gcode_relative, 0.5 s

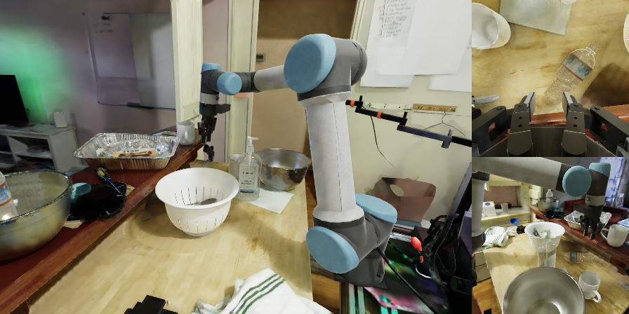R 584 -299 220, 8 0 -100, 11 99 1, 36. Camera 247 613 529, 20 -91 -37, -97 -23 4

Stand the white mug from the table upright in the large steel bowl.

G91 G1 X-63.3 Y-47.2 Z-45.7 A0.3 B2.5 C-6.7 S35.8
